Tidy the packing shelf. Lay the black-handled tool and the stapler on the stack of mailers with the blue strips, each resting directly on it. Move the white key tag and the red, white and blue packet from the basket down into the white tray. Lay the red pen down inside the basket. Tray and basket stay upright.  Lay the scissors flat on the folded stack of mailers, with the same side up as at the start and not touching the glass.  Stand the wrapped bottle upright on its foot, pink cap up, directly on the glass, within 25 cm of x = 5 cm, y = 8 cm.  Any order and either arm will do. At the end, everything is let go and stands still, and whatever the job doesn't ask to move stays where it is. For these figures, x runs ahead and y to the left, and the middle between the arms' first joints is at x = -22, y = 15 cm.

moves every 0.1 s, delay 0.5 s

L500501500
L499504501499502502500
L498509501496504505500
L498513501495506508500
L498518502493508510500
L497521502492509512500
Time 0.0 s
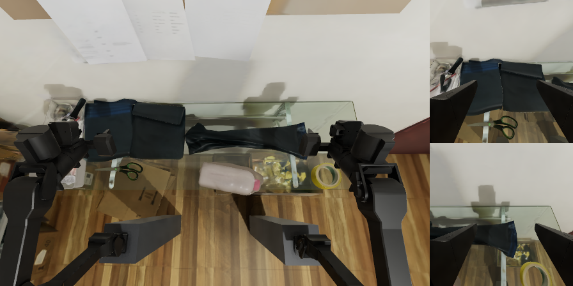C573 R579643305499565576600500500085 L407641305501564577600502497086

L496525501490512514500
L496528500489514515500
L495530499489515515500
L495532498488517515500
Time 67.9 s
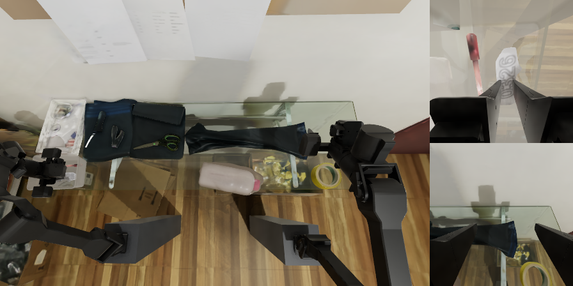C573 R579643305499565576600500500085 L340706280503600497501497400022

hold
hold
hold
hold
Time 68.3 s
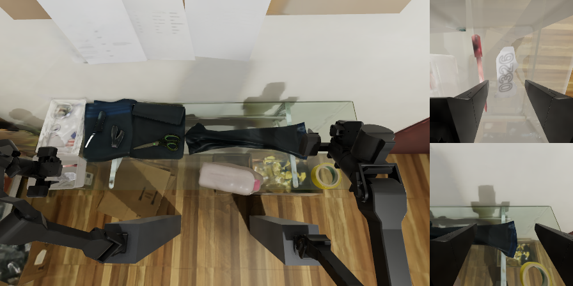C573 R579643305499565576600500500085 L340702280503600497501497400051

L499506500
L499512499
L499515500
L500516500
L500516500
L500516499
L500509499
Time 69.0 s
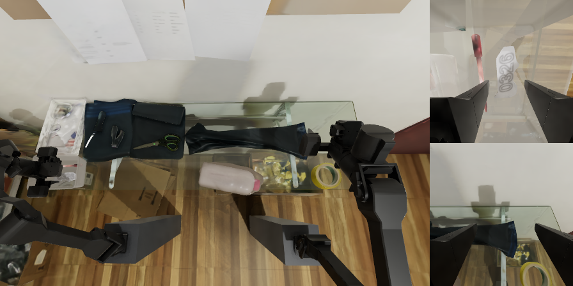C573 R579643305499565576600500500085 L339703280503600497501497400051

L500504500
L500501500500500500460
L501501500500500500460
L501501499500500500461
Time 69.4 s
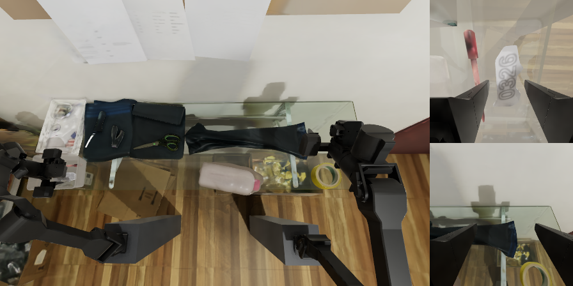C573 R579643305499565576600500500085 L339709280503600497501497400051

L501501499499500500462
L500501499499500500462
L500501500500500499462
L500495500
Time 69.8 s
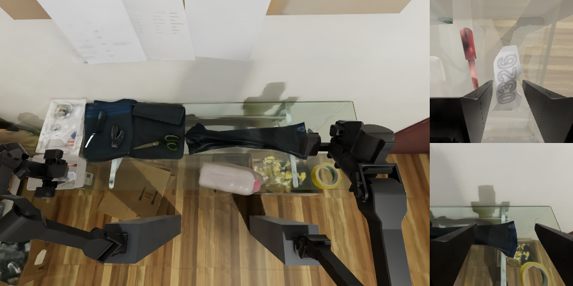C573 R579643305499565576600500500085 L339710280503600498501498400039

L501488501
L499484501
L499487500
L499487500
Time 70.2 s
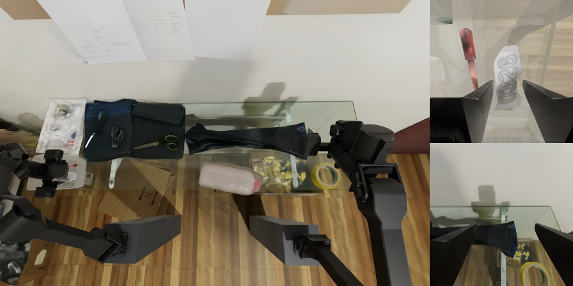C573 R579643305499565576600500500085 L339710279503600498501497400039

L499486500
L499484501
L500487500
L499487500
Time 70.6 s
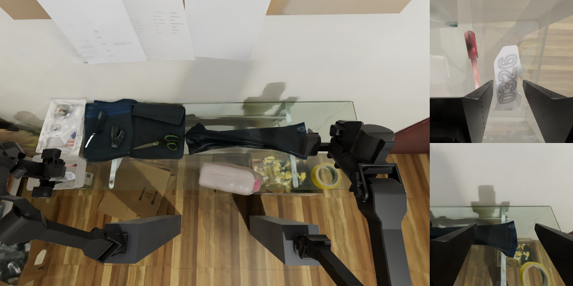C573 R579643305499565576600500500085 L339706279504600497501497400039

L499485501
L499484501
L500487500
L500487500
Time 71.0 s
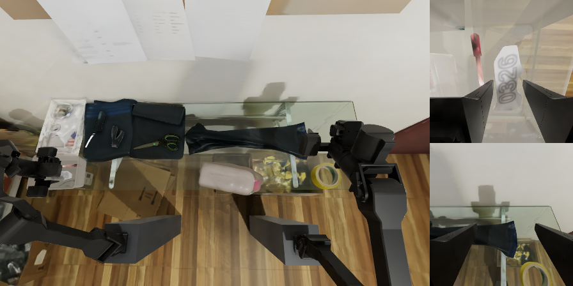C573 R579643305499565576600500500085 L339701279504600497501497400039

L499485500
L499484501
L500487500
L500494500
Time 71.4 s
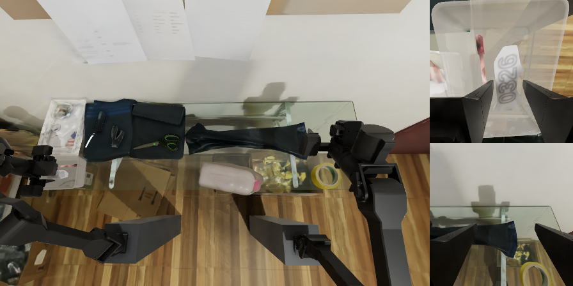C573 R579643305499565576600500500085 L339696280504600497501497400039

hold
hold
hold
L499499502500499501490
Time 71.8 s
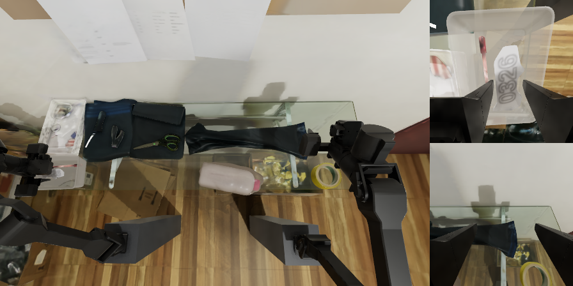C573 R579643305499565576600500500085 L339691280504600497501497400039

L497499506501496502490
L493500511502492503490
L491500517503488504490
L488500521504485505490
L487500526505482505490
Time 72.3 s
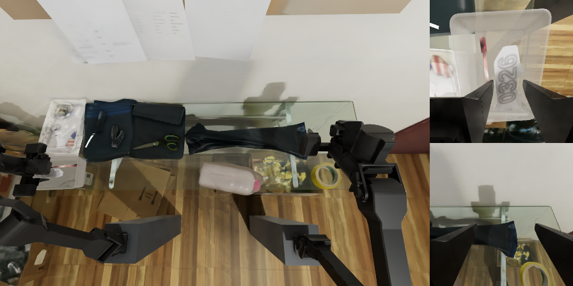C573 R579643305499565576600500500085 L339690280503600497501497400039

L486500529506480505490
L487499532507479505490
L487499534508477505490
L487499535510477505490
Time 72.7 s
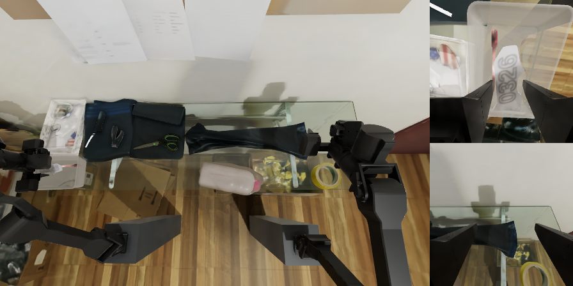C573 R579643305499565576600500500085 L336690285499600500513500401038

L489499534511477504490
L490499534511478503490
L492499532510480502490
L494498529510482501490
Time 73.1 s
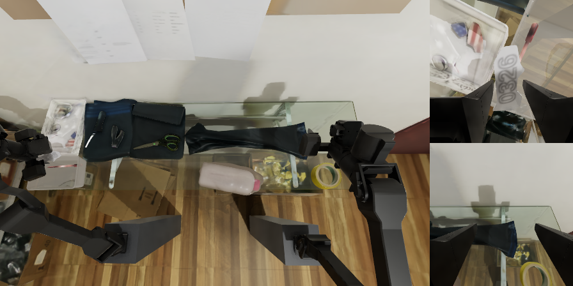C573 R579643305499565576600500500085 L331690297491599506539509409038

L495499526509484501490
L496498521508487501490
L497499515506490500490
L498499509504494500490
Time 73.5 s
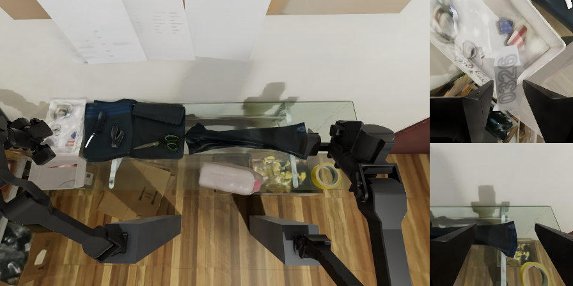C573 R579643305499565576600500500085 L327691311482597515564523427038

L499500503
hold
hold
hold
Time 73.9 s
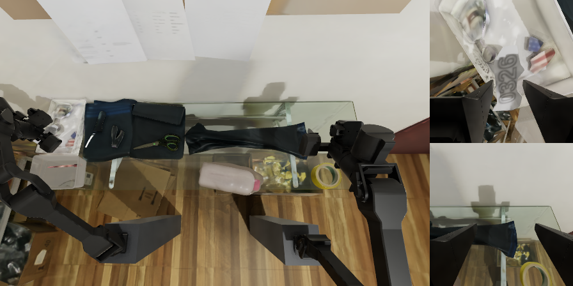C573 R579643305499565576600500500085 L325691321476595521577532445038

hold
L499513503500501496490
L498539506499502489490
L498546507500502488490
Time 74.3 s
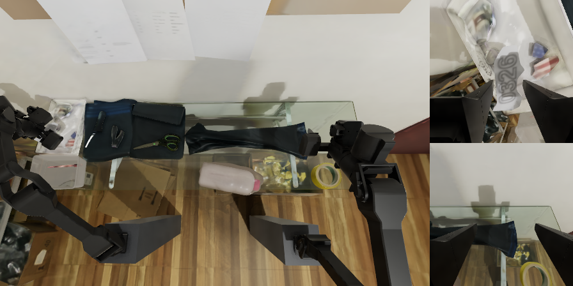C573 R579643305499565576600500500085 L325691322476594523579533449038

L499527503500501493490
L499506501
L500498501
hold
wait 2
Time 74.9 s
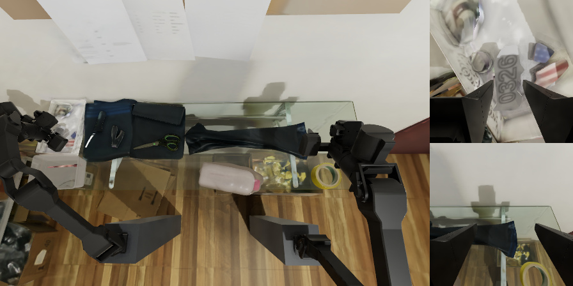C573 R579643305499565576600500500085 L324703323487597522582523448038

hold
hold
hold
L499503500
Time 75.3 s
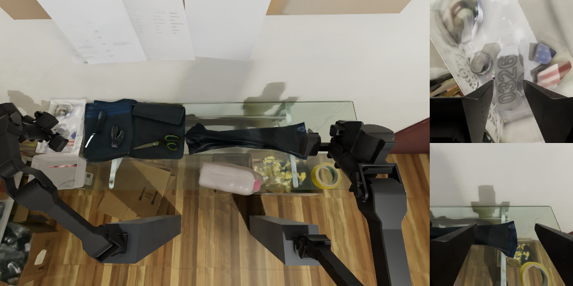C573 R579643305499565576600500500085 L324704323488597523582523448038

L500507501
L501508501
L501508500
L500505499500500500514
L500503499500500500511
L501501500500500500510
hold
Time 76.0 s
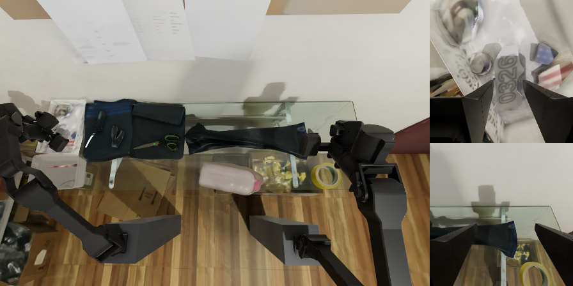C573 R579643305499565576600500500085 L324705324487596523582523448038

hold
hold
hold
hold
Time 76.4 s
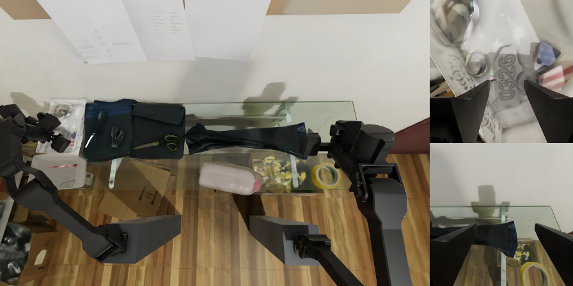C573 R579643305499565576600500500085 L324707324488597523582523448049

L500494499500500501500
L500488499500500502500
L501485499500500503500
L501488498499500503500
L501488499500500503500
L501487498500499503500
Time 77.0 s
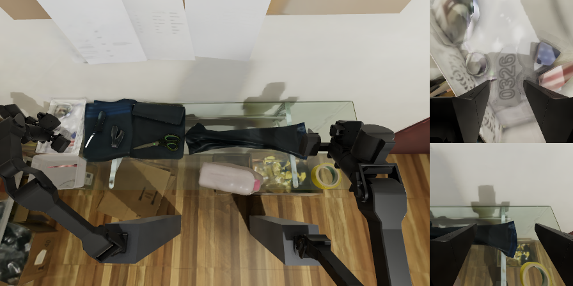C573 R579643305499565576600500500085 L324707324487596523582523448048

L501485498500499503500
L501487499
L501488499500500503500
L501487498500500504500
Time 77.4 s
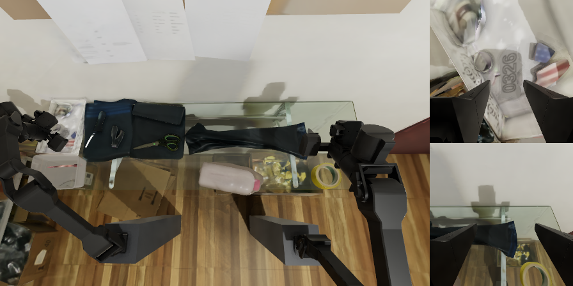C573 R579643305499565576600500500085 L324701323483596523581526448048

L501486498500499503500
L501488498500499502500
L500493499
hold
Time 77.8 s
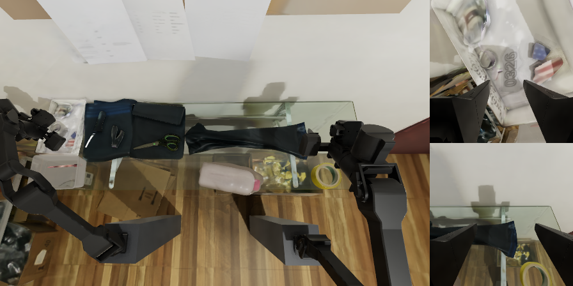C573 R579643305499565576600500500085 L325696323480595523580529448048

hold
hold
R498503499499498499500
R491511498496493497500
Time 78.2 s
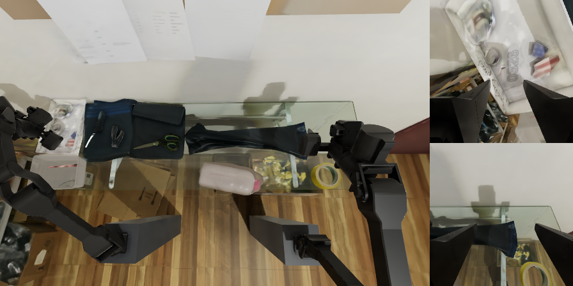C573 R579643305499565576600500500085 L325691322476594523579533449048

R481523495493486494500
R472534490490478492500
R466542485488472491500
R462547479487468490500
R461548473487465490500
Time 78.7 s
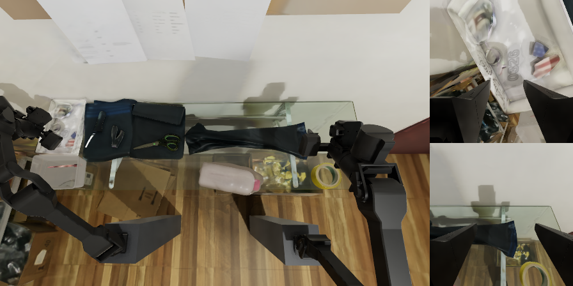C573 R578644305499566575600499502085 L325691322475594523579533449048

R461548466488462491500
R463547461488461493500
R467543459490462494500
R471537459491465496500
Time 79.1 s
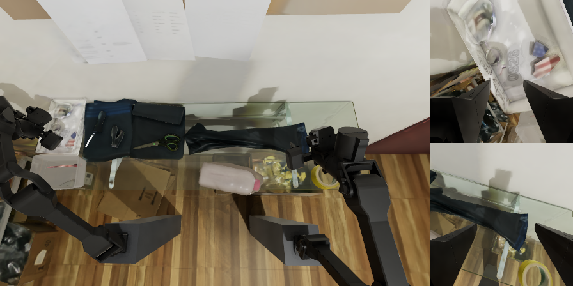C573 R567658299484577562594491534085 L325691322475594523579533449048

R477531461492469498500
R483525465493474500500
R488517473495480501500
R493510484497488500500
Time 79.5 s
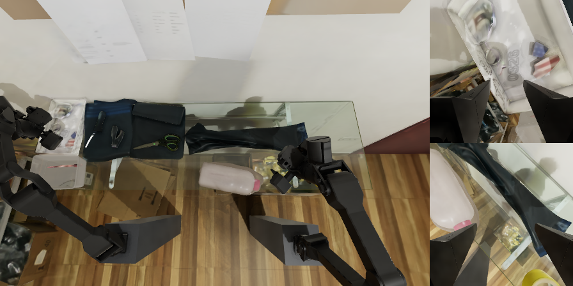C573 R553676285468588536562491578085 L325691322475594523579533449048

R497504494499495500500
hold
hold
hold
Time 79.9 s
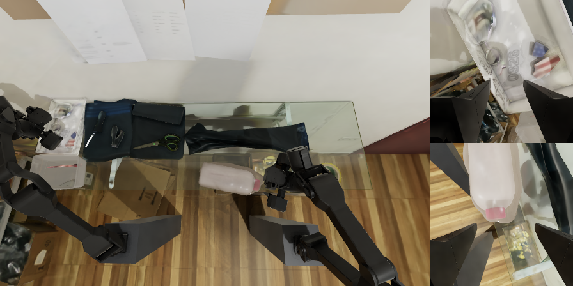C573 R546687270460591511526499597085 L325691322476594523579533449048

hold
hold
hold
hold
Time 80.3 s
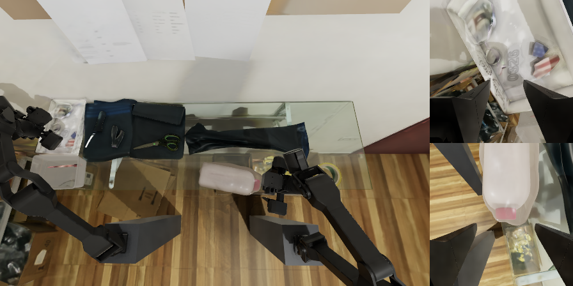C573 R545689267459591507519501598085 L325691322476594523579533449048

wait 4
R497505501500501500482
R494510503501502500482
R493513503500502500493
R496509502500501500509
R496508502500501500495
R496509501500500500495
R495510501
R496509501
R496506501
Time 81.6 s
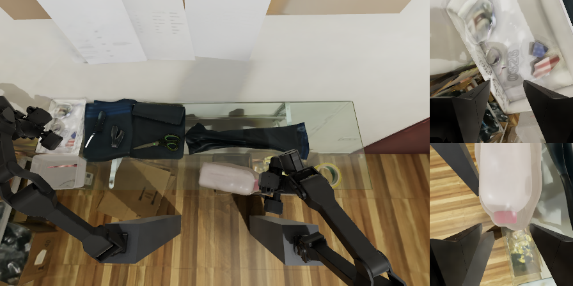C573 R542693268459591508520501598069 L325691322476594523579533449048

R497506501
R497506501
R497506501
R498505501
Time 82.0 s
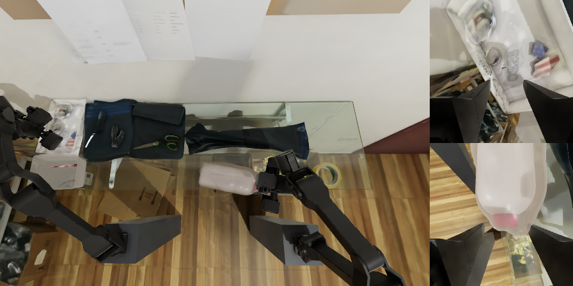C573 R541696268459591508520501598063 L325691322476594523579533449048

R498505501
R498505501
R498504501
R498504500
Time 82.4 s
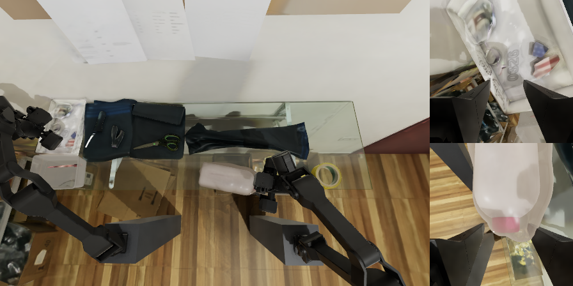C573 R540699269459591508520501598063 L325691322476594523579533449048

R499503500
hold
hold
R500501500500500499460
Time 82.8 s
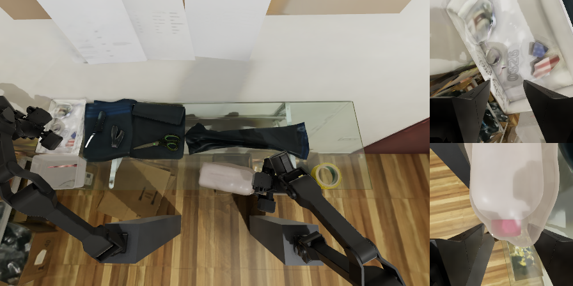C573 R539701269459591508520501598063 L325691322476594523579533449048

R500501500500500499460
R500500500500500500460
R500500500500501500465
R500500501500501500467
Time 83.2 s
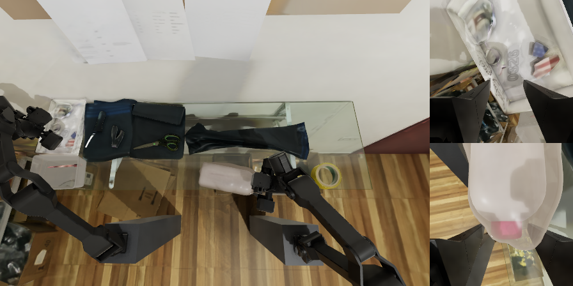C573 R538702269459591508520501598063 L325691322476594523579533449048

R500500500500500500468
R500500501500500500468
R500494500
R500488500
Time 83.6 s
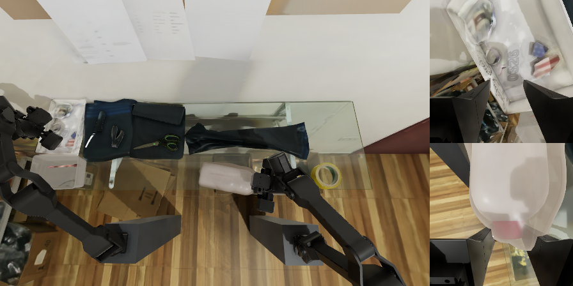C573 R538702269459591507520501598033 L325691322476594523579533449048

R500490501
R499494501
R498497501
R498497501
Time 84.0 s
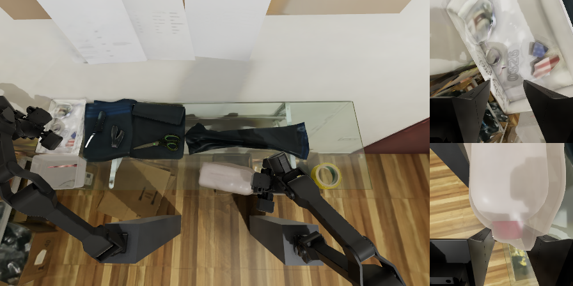C573 R538702269459591507520501598033 L325691322476594523579533449048

R498498501
R498498501
R499498501
hold
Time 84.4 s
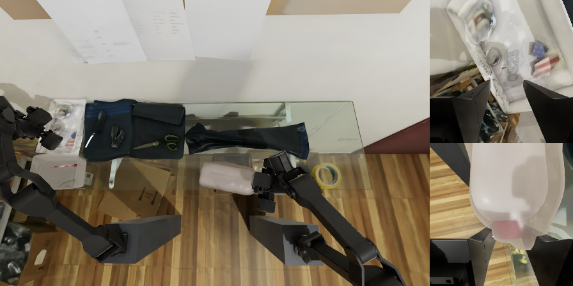C573 R539700269461592507521502598033 L325691322476594523579533449048

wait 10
R499494501
R499488502
R498485502501501501490
R498485501
R498485501
R499485502500500501490
R499486502
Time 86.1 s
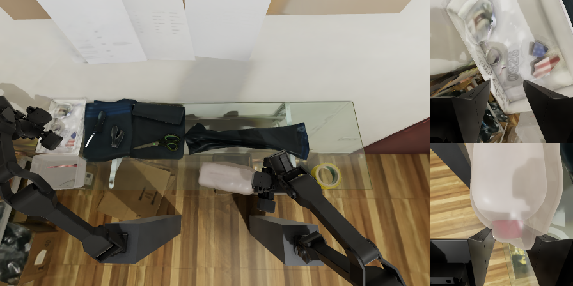C573 R538698269460591507521501598033 L325691322476594523579533449048

R498485502
R499485503500501501490
R499485503
R499486503
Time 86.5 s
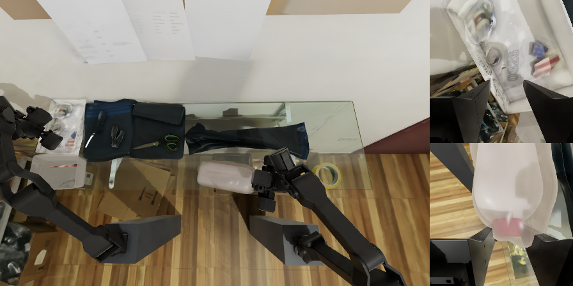C573 R537692270459591508521501598033 L325691322476594523579533449048

R499485503
R499486503
R499486503500501501490
R498486504
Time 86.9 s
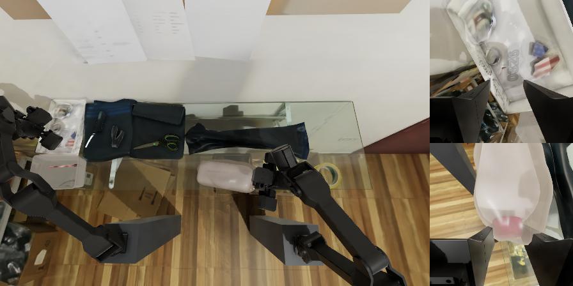C573 R536686271458590508521501598033 L325691322476594523579533449048

R498486504
R498486504
R498486505
R497486505501500501490
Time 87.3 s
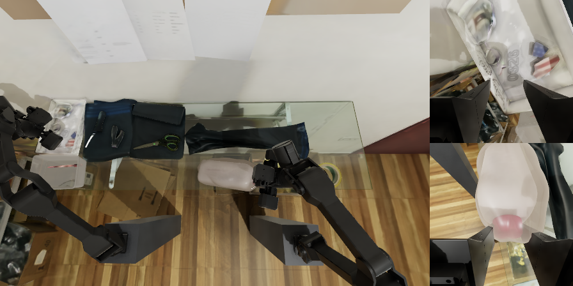C573 R536680272457590509522501598033 L325691322476594523579533449048

R497486505
R497487505
R497487505
R497487505500501500490
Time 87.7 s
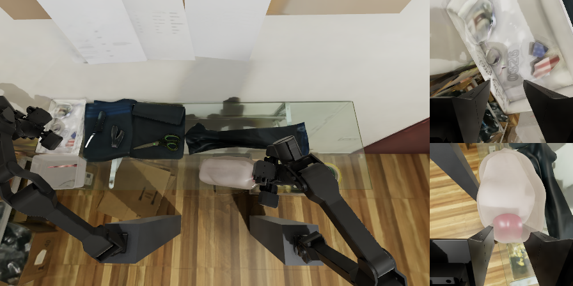C573 R535675274456590509522501597033 L325691322476594523579533449048

R497486505
R497487506
R497488507500500501490
R497489506
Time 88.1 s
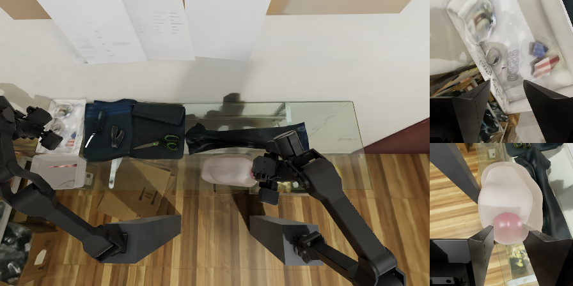C573 R533669276455589510522501598032 L325691322476594523579533449048

R496490506
R495490506
R495489508
R494490508
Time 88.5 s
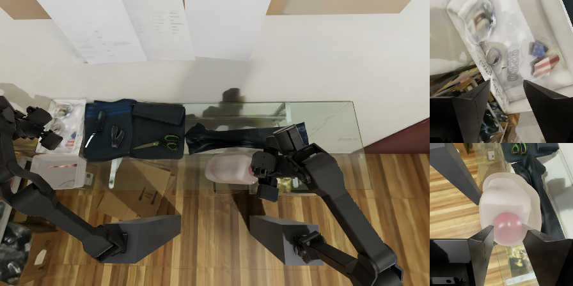C573 R532664278455589510523501597032 L325691322476594523579533449048

R493491508
R491492507
R490495506500501499490
R490497504500501498490
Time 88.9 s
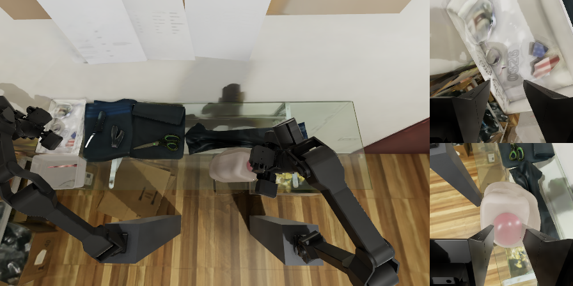C573 R530660280454588510523501597032 L325691322476594523579533449048

R492499502
R493500502500500499490
R493501502500500499490
R492501502
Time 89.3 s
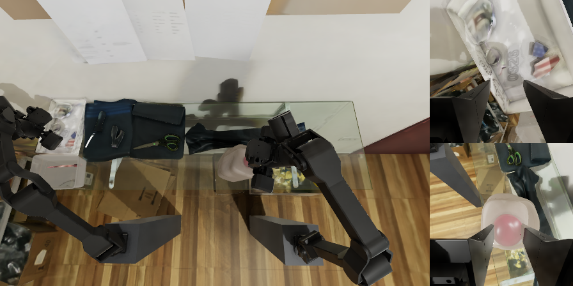C573 R527657284455589510523501597032 L325691322476594523579533449048

R494501502500500499490
R495501501
R496502502499500499490
R496502501
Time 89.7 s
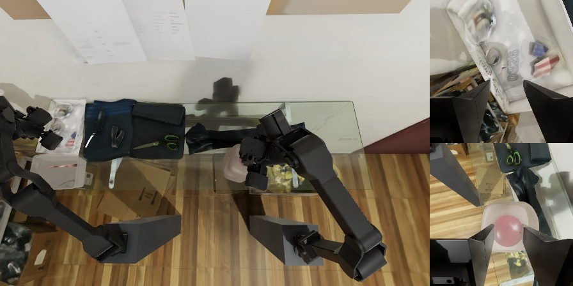C573 R523657285457590509524501597032 L325691322476594523579533449048

R495502501
R496502501500500498490
R496503501
R496502501
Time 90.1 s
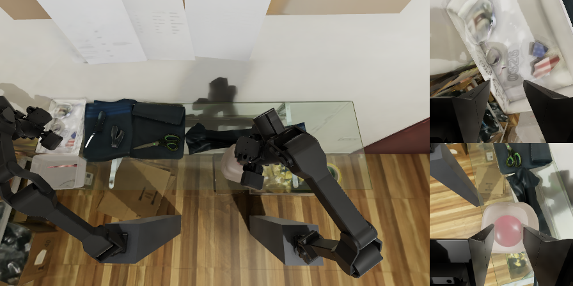C573 R521658285458590509523501597032 L325691322476594523579533449048

R496502501
R496503501
R496503501
R496504502499500499490
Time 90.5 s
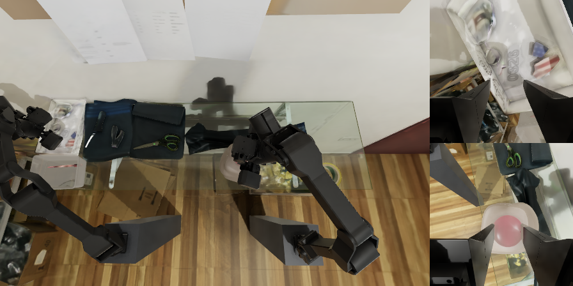C573 R519658286459591509523501597032 L325691322476594523579533449048

R496504501
R497503501
R499503501
R500504500
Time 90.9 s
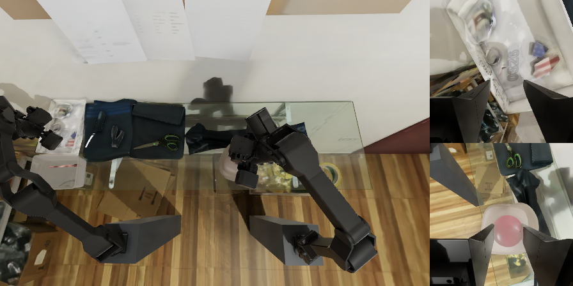C573 R517658286459591509524501597032 L325691322476594523579533449048

R501503500
R501504500
R501504501
R500503500
